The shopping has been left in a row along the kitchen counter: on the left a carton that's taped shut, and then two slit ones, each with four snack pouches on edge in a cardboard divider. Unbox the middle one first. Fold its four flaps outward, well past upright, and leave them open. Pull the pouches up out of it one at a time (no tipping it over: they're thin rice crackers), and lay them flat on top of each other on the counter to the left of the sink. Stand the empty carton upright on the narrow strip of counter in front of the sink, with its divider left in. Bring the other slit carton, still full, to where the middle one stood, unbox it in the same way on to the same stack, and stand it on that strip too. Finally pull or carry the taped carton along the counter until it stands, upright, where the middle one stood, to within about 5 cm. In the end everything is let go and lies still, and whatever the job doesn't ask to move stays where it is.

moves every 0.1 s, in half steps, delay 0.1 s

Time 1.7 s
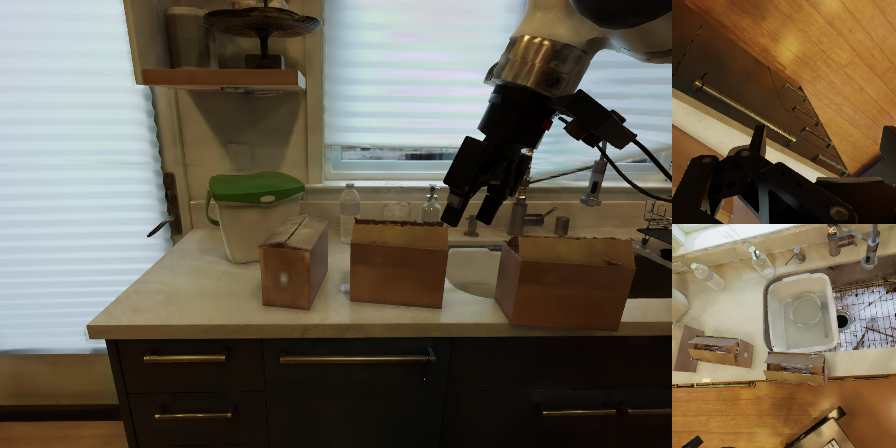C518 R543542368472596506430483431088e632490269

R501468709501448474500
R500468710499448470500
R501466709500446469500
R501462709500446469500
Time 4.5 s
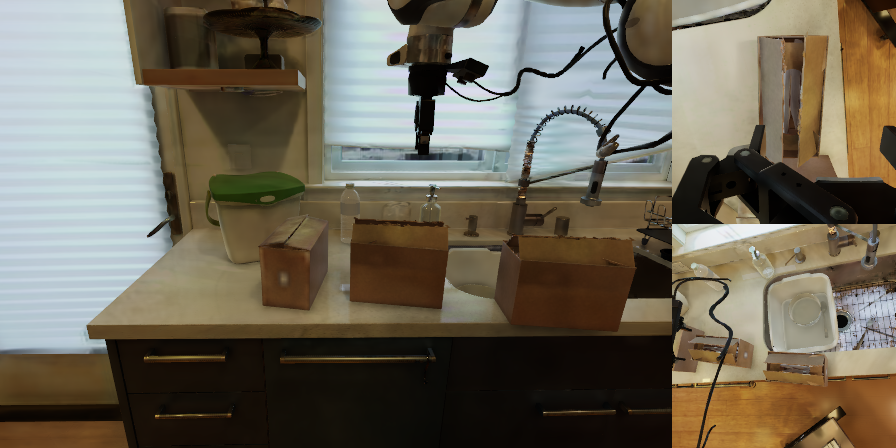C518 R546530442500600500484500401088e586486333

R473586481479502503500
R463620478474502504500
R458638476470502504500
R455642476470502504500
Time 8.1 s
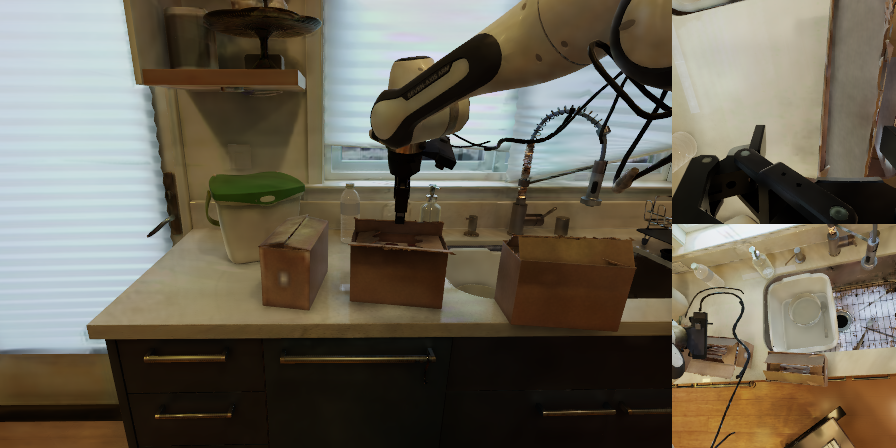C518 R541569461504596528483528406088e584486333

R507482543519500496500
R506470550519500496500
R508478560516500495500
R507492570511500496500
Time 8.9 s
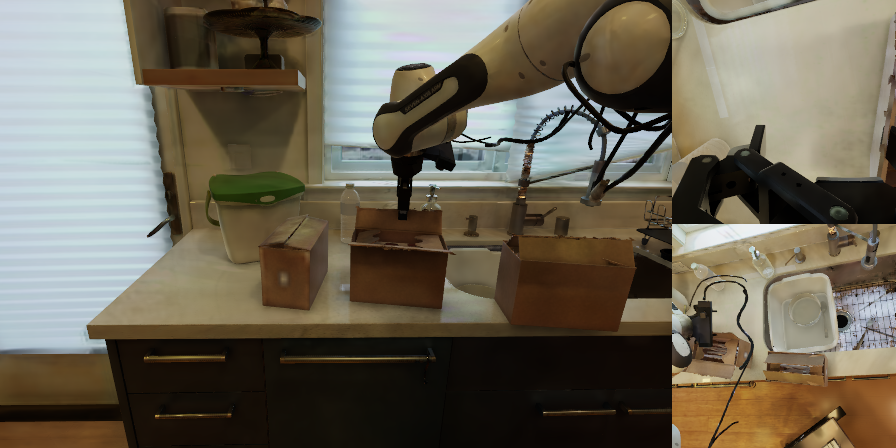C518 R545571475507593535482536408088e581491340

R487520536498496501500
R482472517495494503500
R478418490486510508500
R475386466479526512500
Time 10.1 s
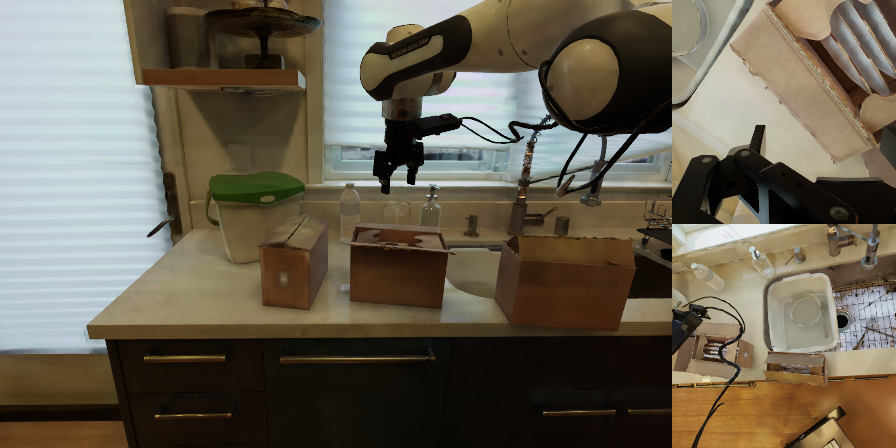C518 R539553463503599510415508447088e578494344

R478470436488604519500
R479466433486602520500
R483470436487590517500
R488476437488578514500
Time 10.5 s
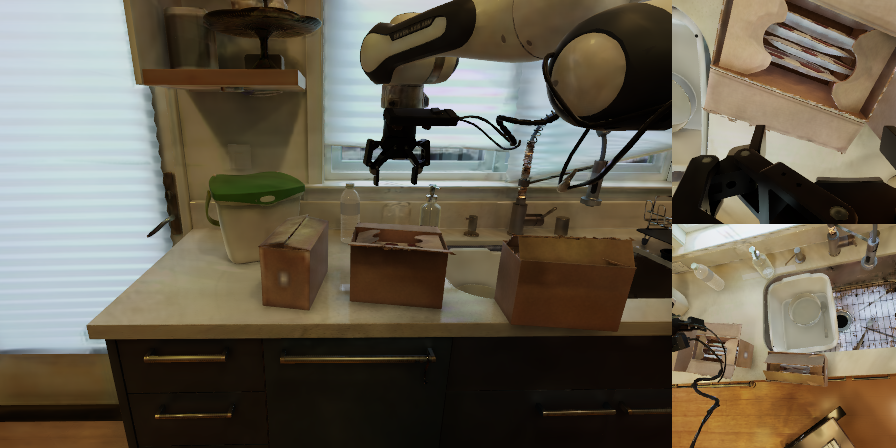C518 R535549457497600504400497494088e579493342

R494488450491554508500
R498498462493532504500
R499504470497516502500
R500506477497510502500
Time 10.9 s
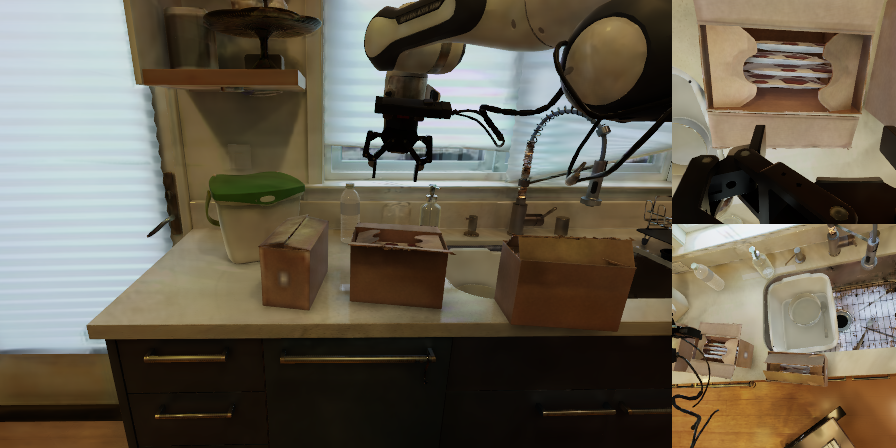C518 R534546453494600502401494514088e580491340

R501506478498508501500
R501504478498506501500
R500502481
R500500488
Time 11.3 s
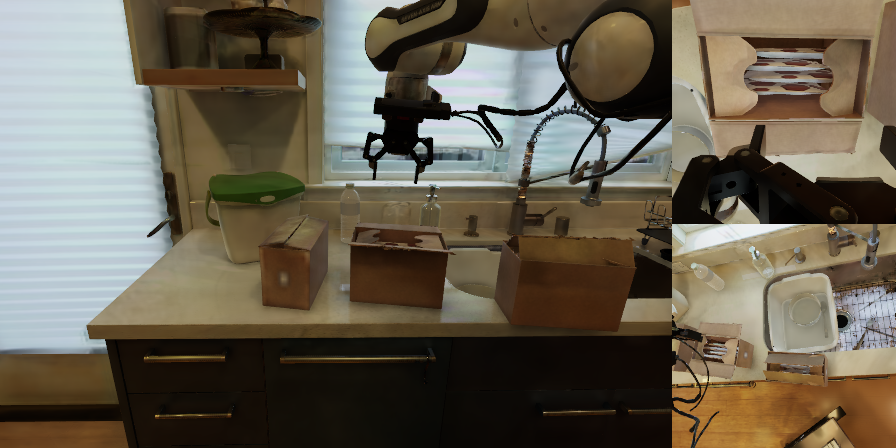C518 R534547451493600500402493517088e580490339

hold
hold
R501502506
R501502506
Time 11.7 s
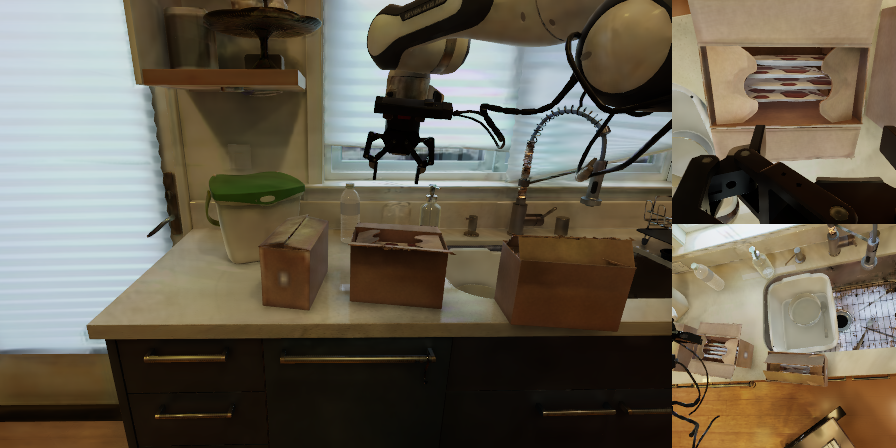C518 R534547450492600500402492518088e581489337

R501502506
R500500504
R500500504
R500500504
R502500503
R503500505
R500500504
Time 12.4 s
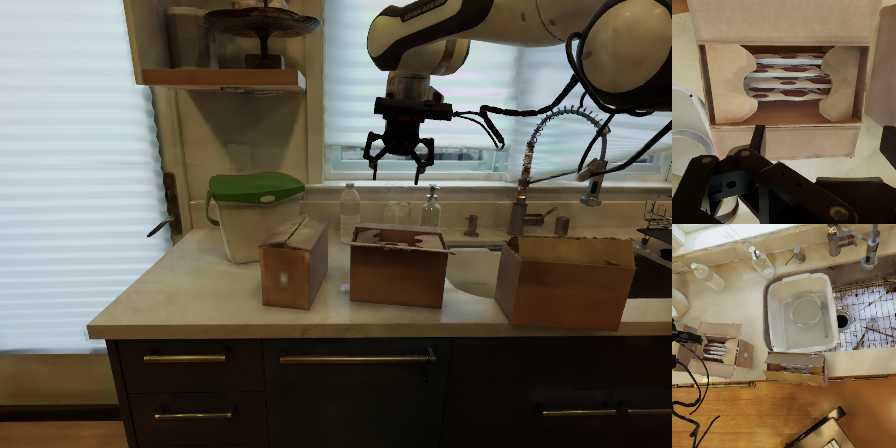C518 R534547450493600501402493517088e581489337

hold
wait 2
R518514499498500485500
R535530493494500471500
R558550484490502452500
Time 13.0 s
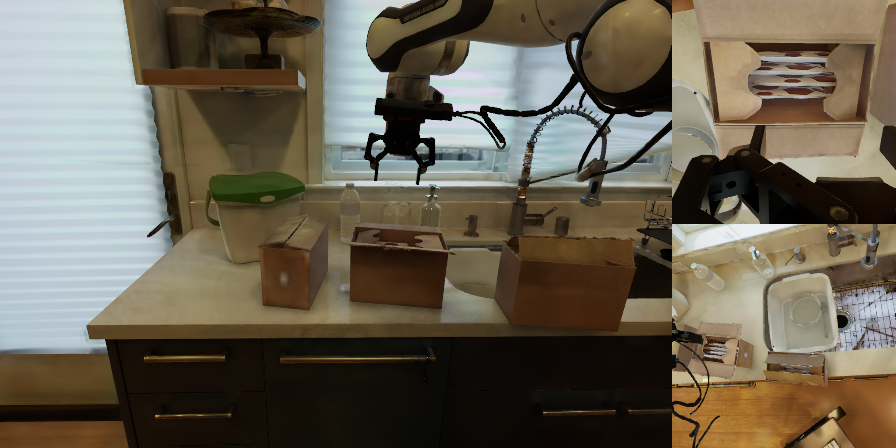C518 R536548450496600501402496517088e581489337

R570564477486504438500
R578570474484506430500
R581570475485506428500
R578568479485506432500
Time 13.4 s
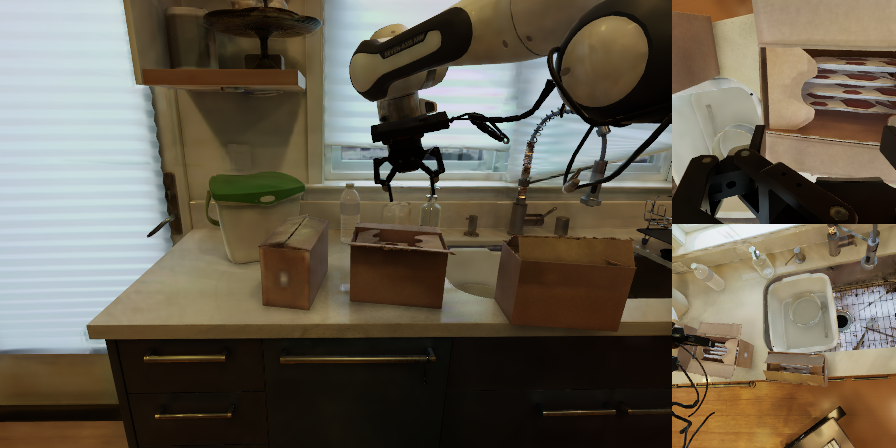C518 R548558446530595495406530517088e575493340

R577566480486506438500
R567566483489504455500
R556568485491504470500
R546562484492504484500
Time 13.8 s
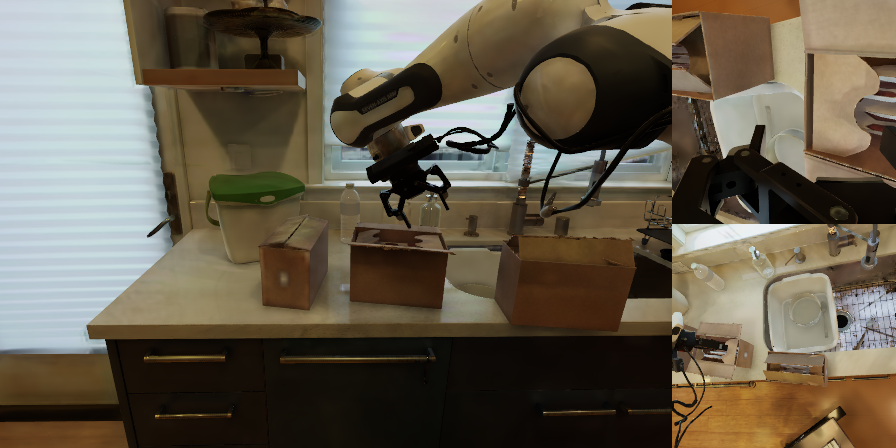C518 R557569445554584491418555516088e569497343

R537556485496504493500
R527536486
R519520489
R520508486
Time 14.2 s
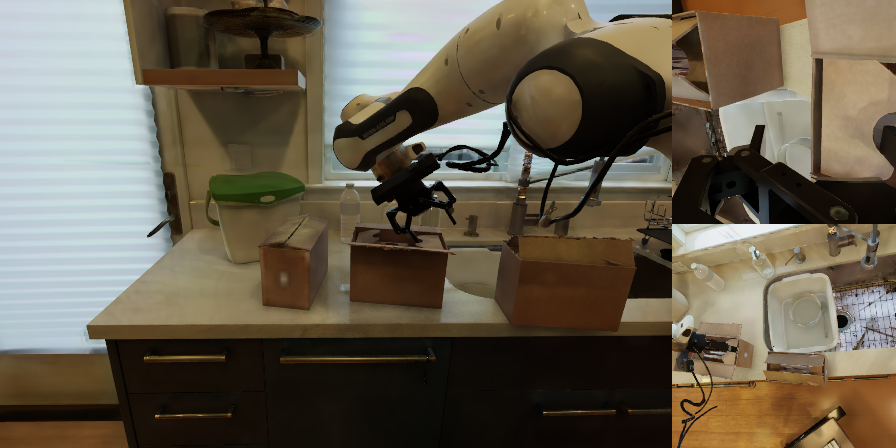C518 R561576444557581489420558516088e568499344

R524502486
R527500484
R531498482
R533484481
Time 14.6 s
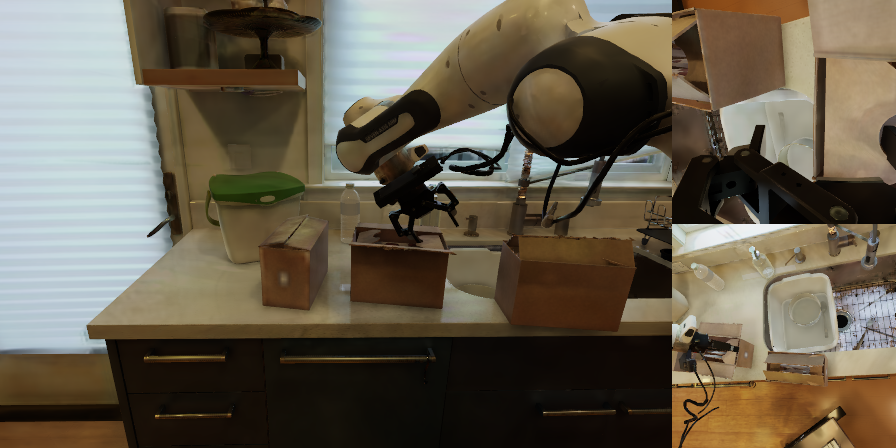C518 R563576444558581489421559516088e569498343

R534468479
R541454478
R548446476
R557450471
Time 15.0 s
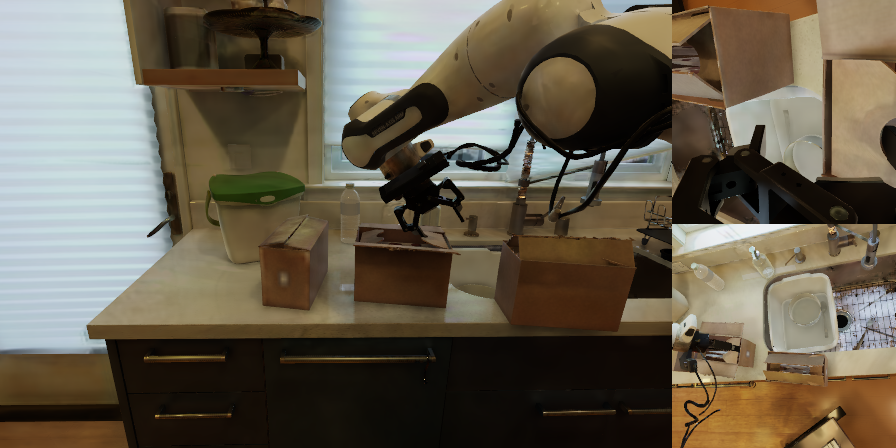C518 R566572445557581491421558518088e571496341

R563460465494498501500
R570486461492498502500
R576510459492498502500
R570526461493498504500
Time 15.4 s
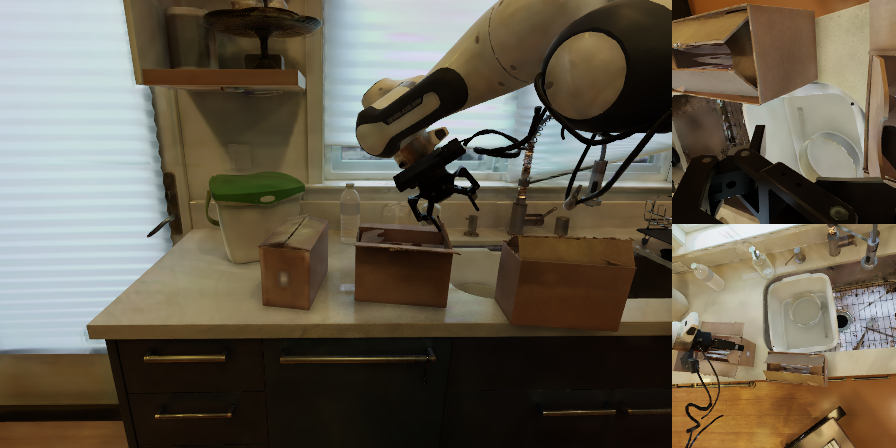C518 R575567443558581490422559519088e575492339

R562534468494496506500
R529510474497496514500
R499480482499496522500
R451452492504496542500
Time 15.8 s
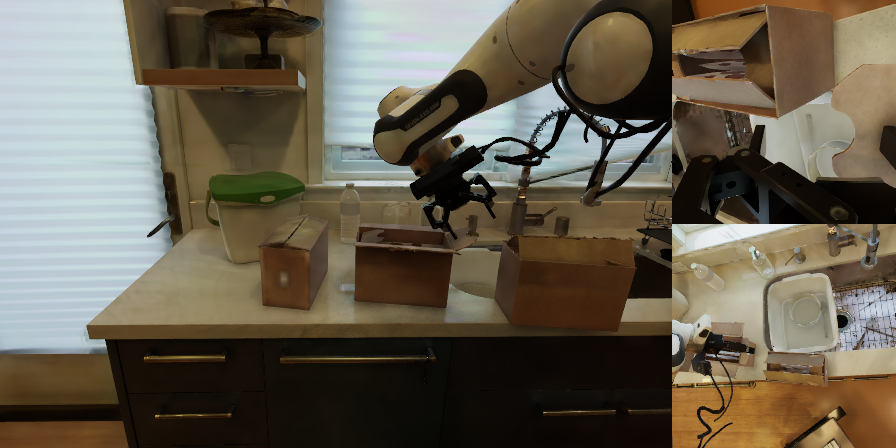C518 R581570441558581490421558519088e579490336

R415434497505496560500
R384448504509496574500
R371466510510496580500
R364490514511496582500
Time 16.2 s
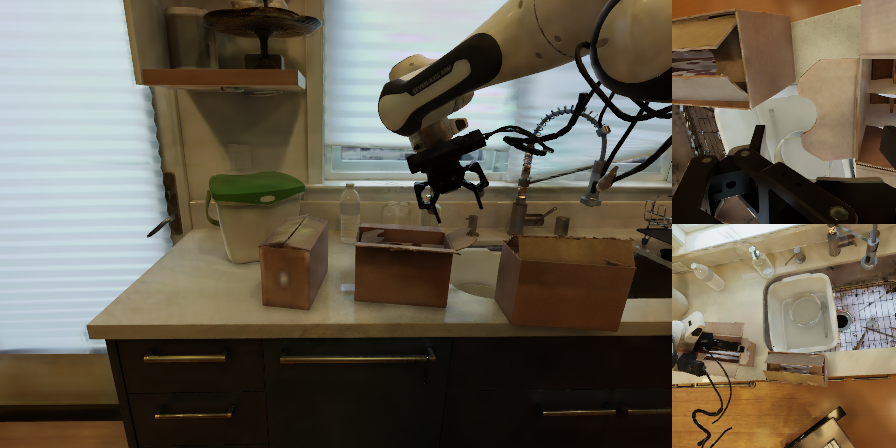C518 R567562443532595496408532521088e583487333

R364508514510496580500
R366518513510496580500
R366518510510496580500
R367516507511496582500
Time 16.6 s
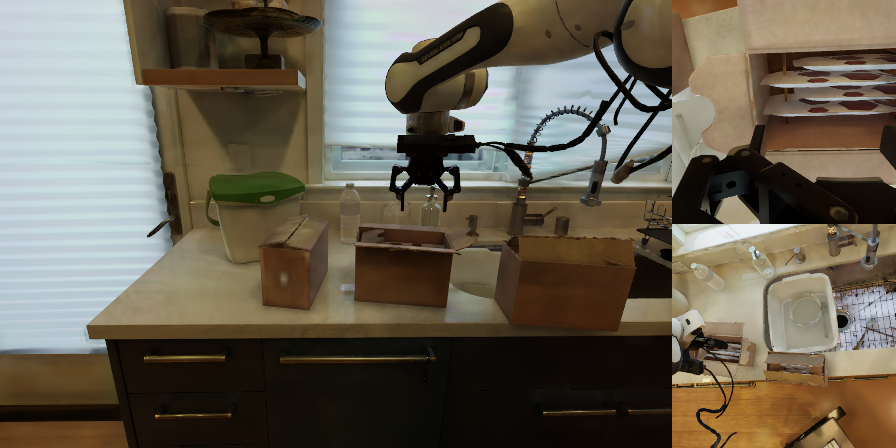C518 R546564449494600503402494521088e586485332

R369510506511496582500
R378510506512498574500
R386510505511498570500
R410528502509498550500
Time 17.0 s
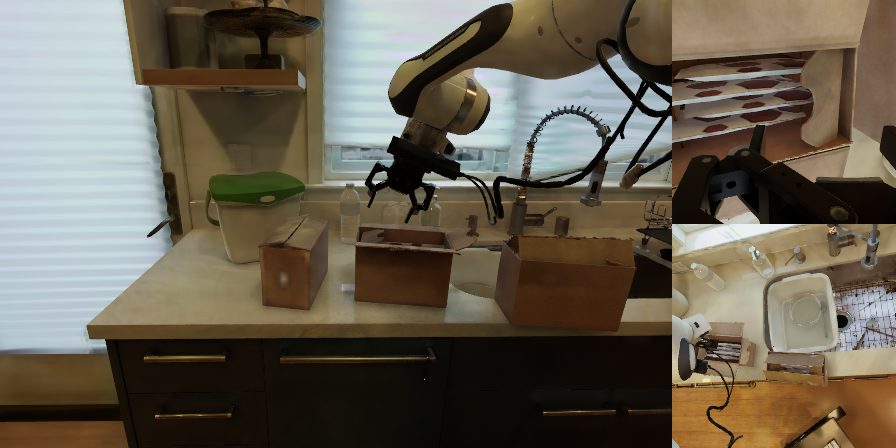C518 R526566451458590509412457518088e586485332

R432548503507498535500
R456558505503500521500
R469562507501500513500
R481542507501500509500
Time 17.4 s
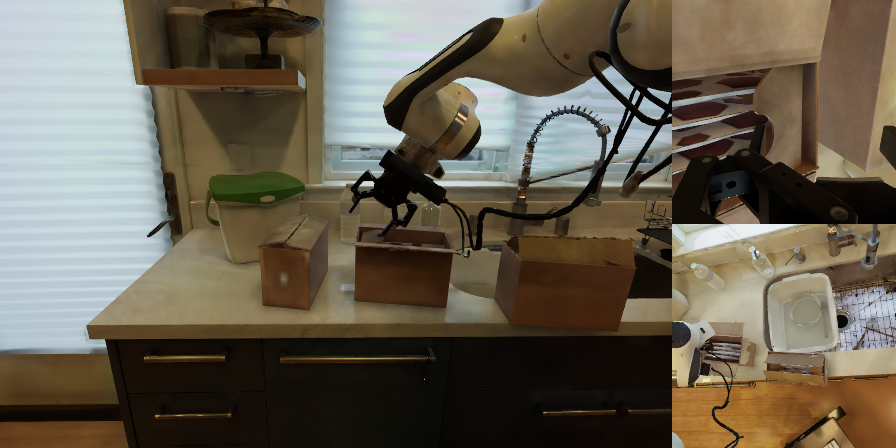C518 R517574451447584511418446516088e584486334

R488522507502500508500
R485506506502500508500
R481496507502500508500
R478494506501500506500
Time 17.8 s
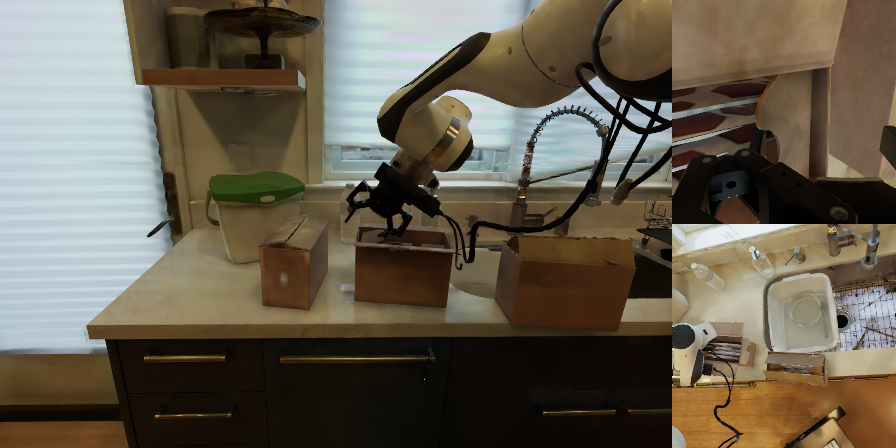C518 R515577452447584511418446516088e582488335

R476494510500502507500
R475482513500502507500
R473468514500502507500
R467454515499504505500
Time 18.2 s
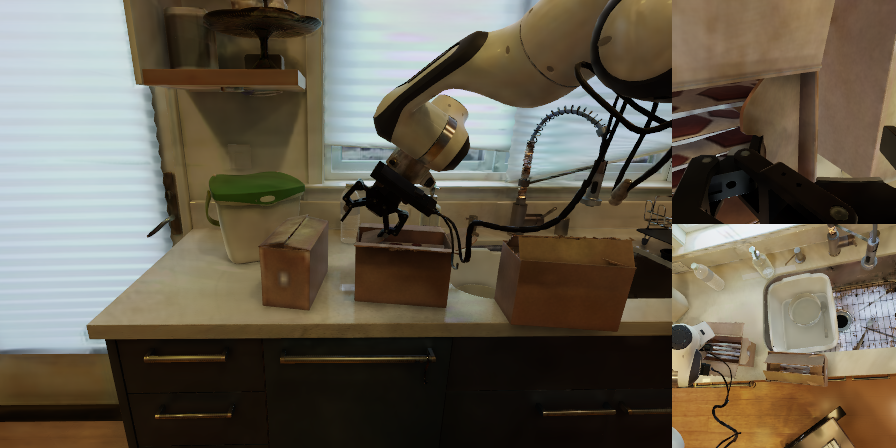C518 R512575452446583511418445515088e582488335

R459446513499504505500
R451454511
R450464509
R442490512
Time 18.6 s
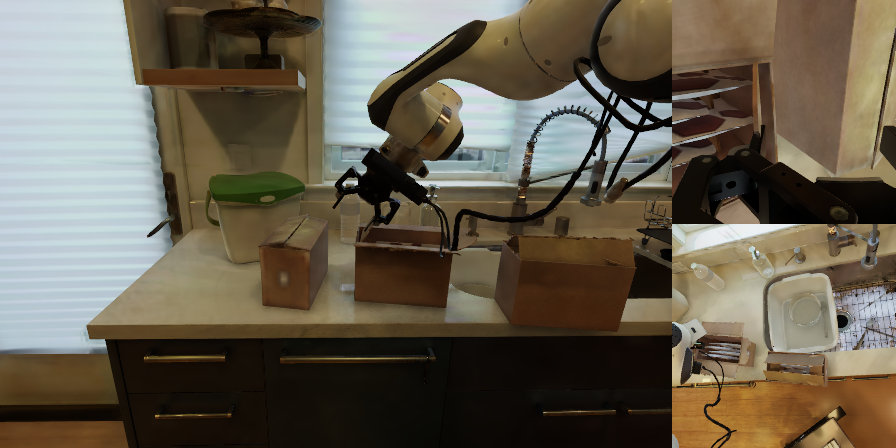C518 R506568454444582514420443515088e581488336

R435514516493500500500
R438532516495500499500
R445540517
R473510514494500490500
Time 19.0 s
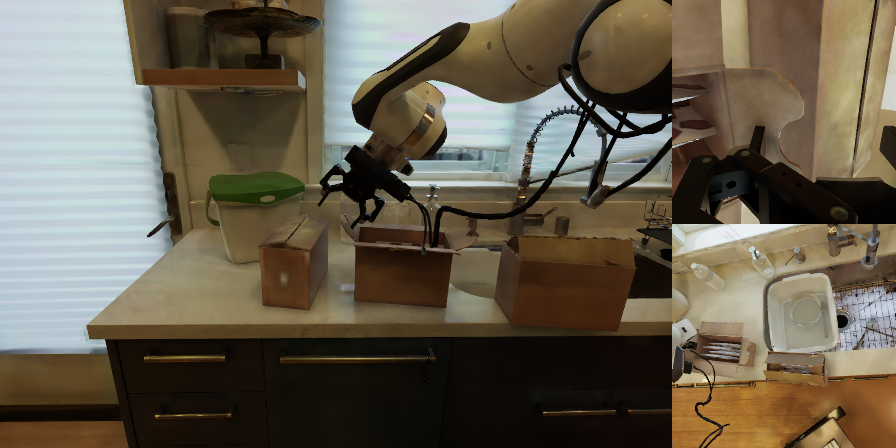C518 R497570454444582512419443515088e578491338

R500478512494500482500
R528444504498482473492
R547424497500466465492
R556428497504444463484
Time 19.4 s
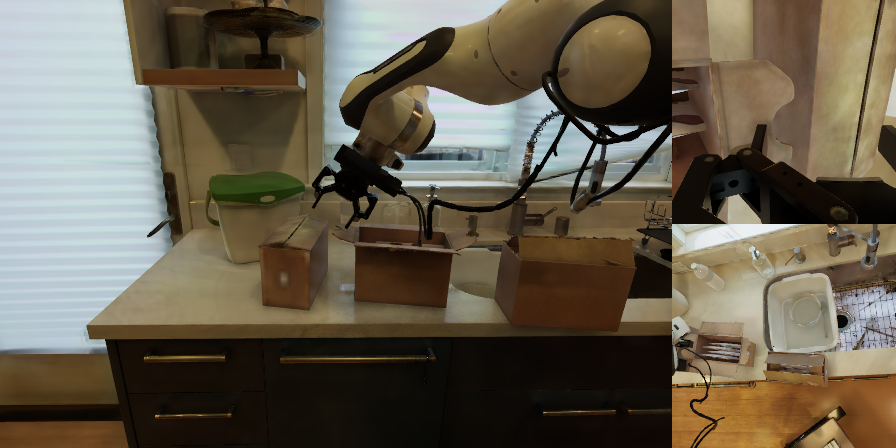C518 R498566455454588509412453508080e576493340

R559438497509428464490
R555456502511414468482
R553474508514406468490
R548484511513404471481
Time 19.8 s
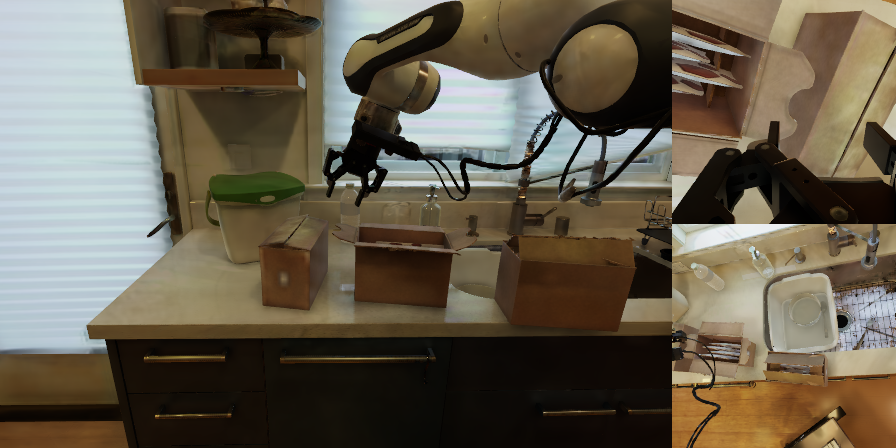C518 R507556453469595500409470472060e576494342

R543486509514402473490
R540484509512400474481
R541480506512400474490
R541476506512400474480
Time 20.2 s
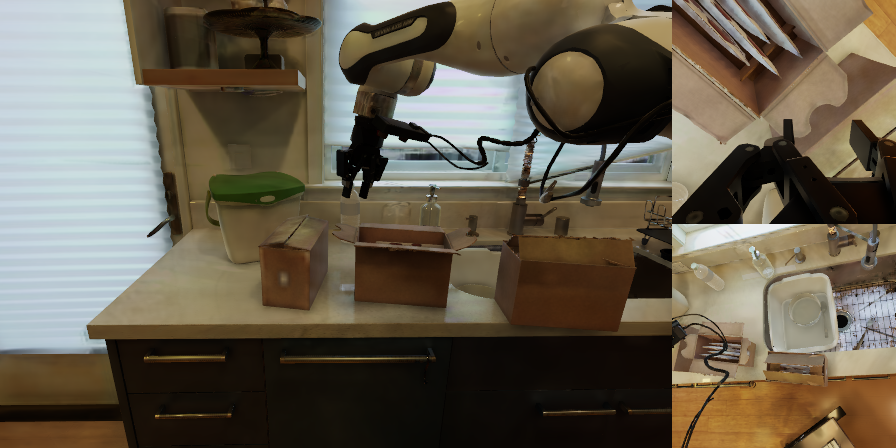C518 R514553453484599497430486430040e574498346

R543476505513400476489
R540478504511410479483
R538480501508422481492
R527486498502448487493
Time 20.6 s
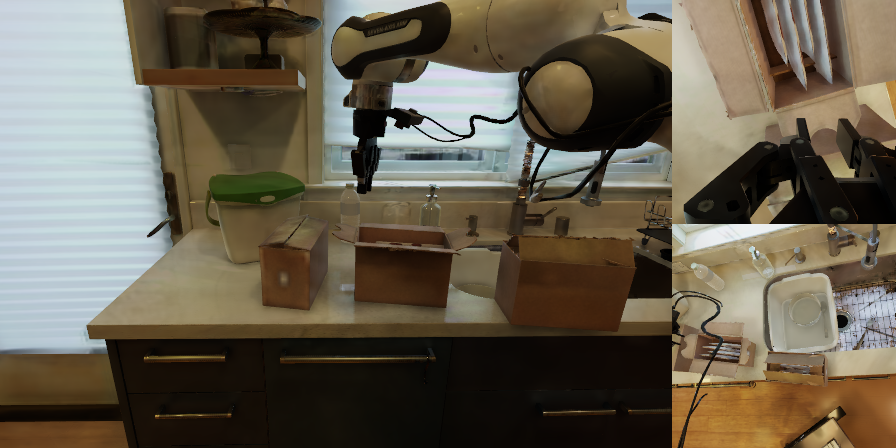C518 R519550454498600501467500406022e573499348

R518492494499470494500
R510494494496484498500
R508498493496490500500
R508498493496492500500
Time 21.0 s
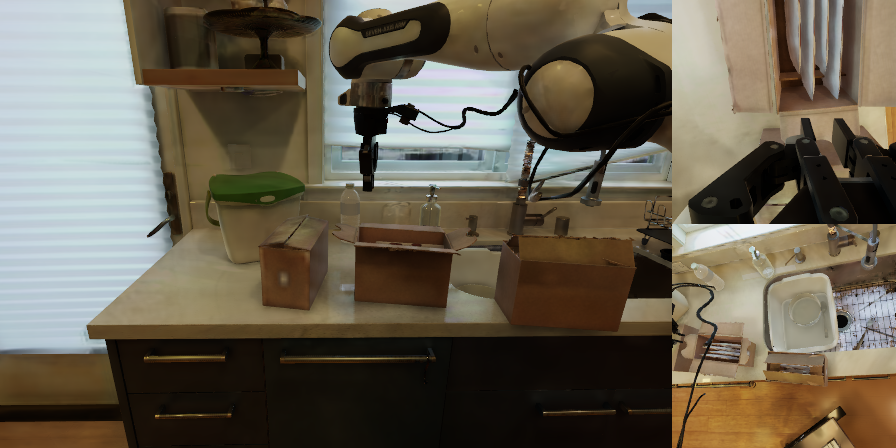C518 R520549455501600502477502403022e573499348

R508498493496494500500
R506496494
R505496497
R502498499
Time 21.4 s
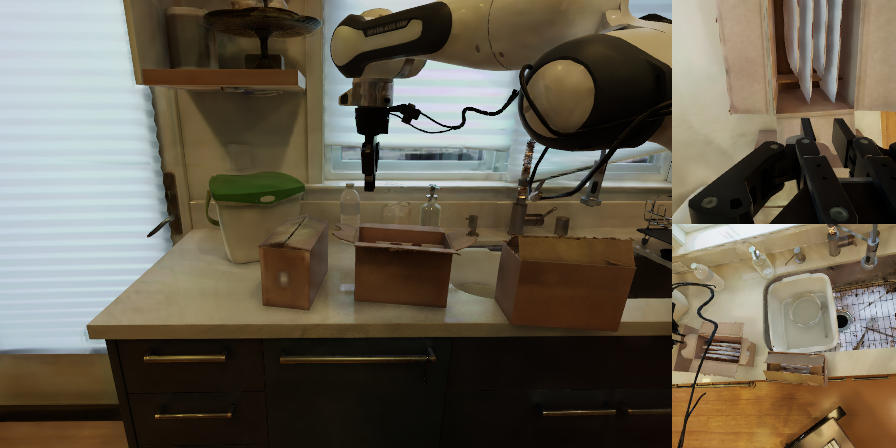C518 R521549454500600500480500402022e574499348

hold
hold
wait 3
R508502498500522500500
R519502496500544500500
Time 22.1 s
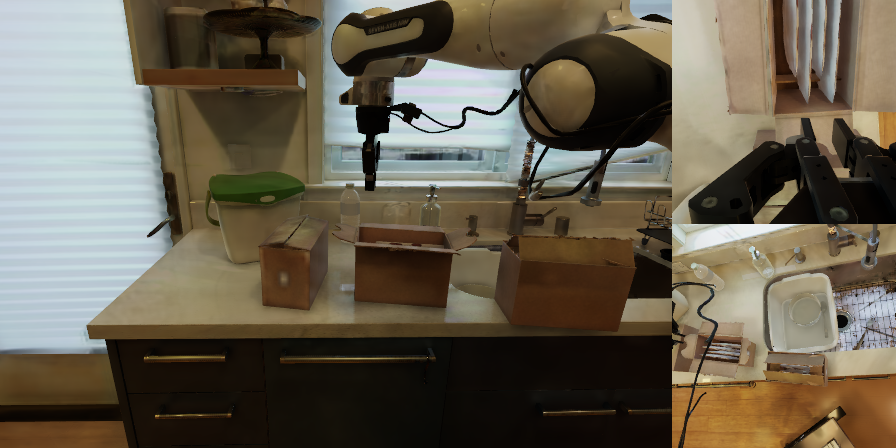C518 R521549454500600500479500402022e574499348

R536502490500582500500
R549502485500608500500
R557500478501626502500
R556498473501634502500
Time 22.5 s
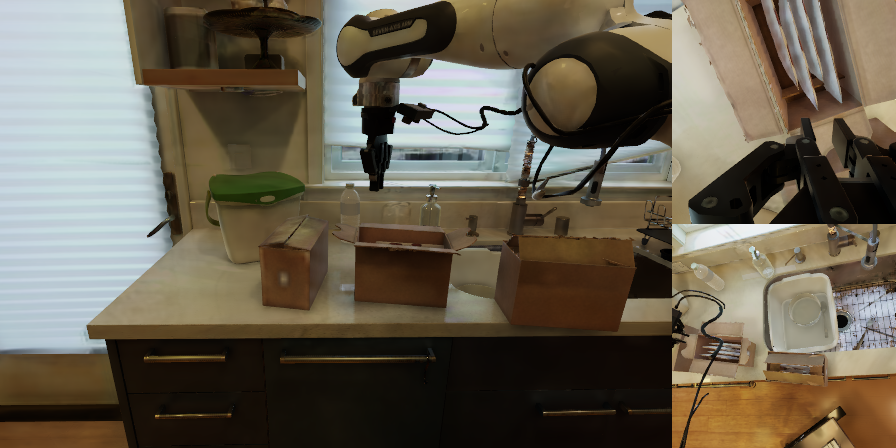C518 R527549454502600499439500421022e575497347

R554498470504640502500
R555500467504642502500
R555502467505642504500
R558504468503642505500
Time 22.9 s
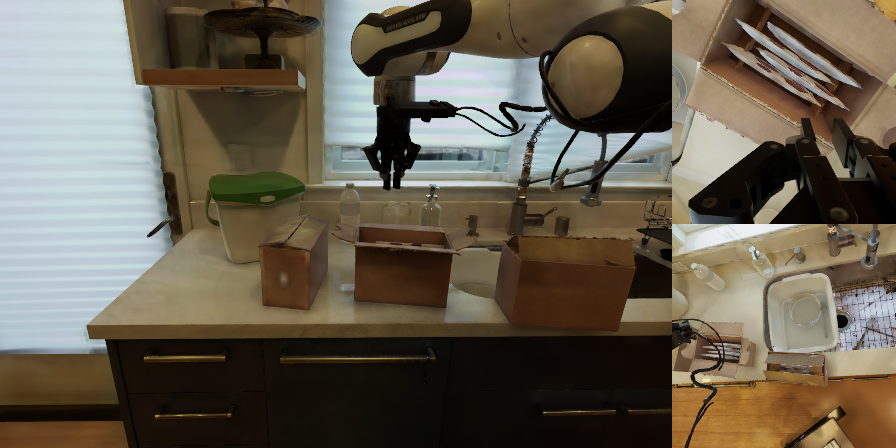C518 R535548452503600499402502478022e578493342

R558504468503642505500
R558506468503642505500
R556506469504642502500
R556506469504642502500
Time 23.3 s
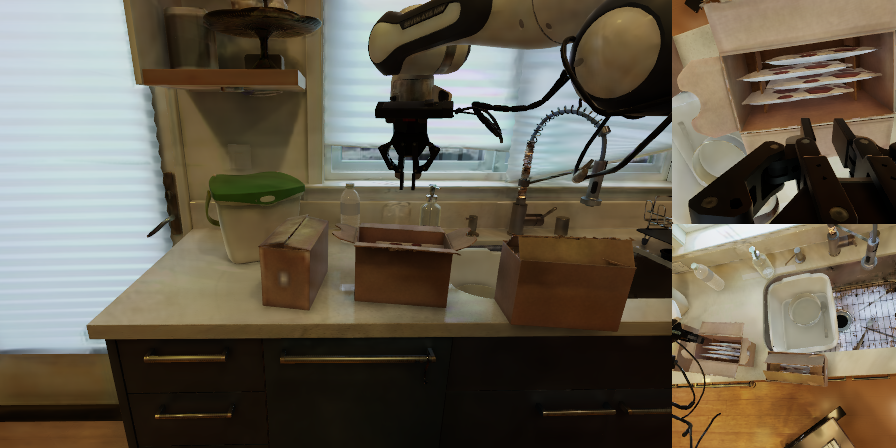C518 R543548450502600499408502539022e581490338

R554506470504642502500
R554504470504642502500
R552504469504634502500
R548504471505626504500
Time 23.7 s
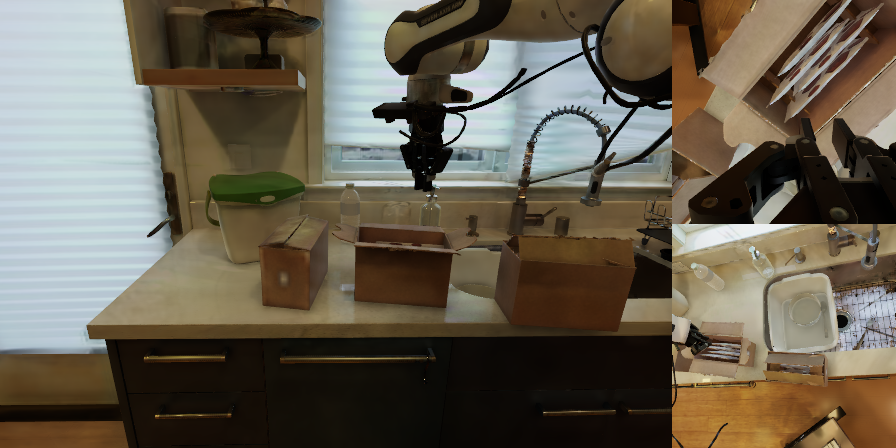C518 R552548447502600498462502593022e585486334

R540506474505604504500
R532506476505584504500
R520506479503554505500
R509506483502532503500
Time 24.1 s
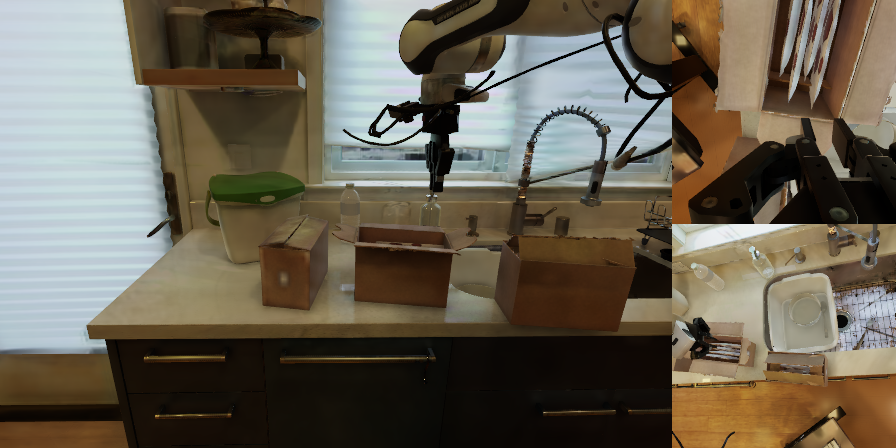C518 R558548446502600499506501600022e588484331

R502506487502518503500
R500504488502512503500
R499504491502508503500
R501504490504506502500
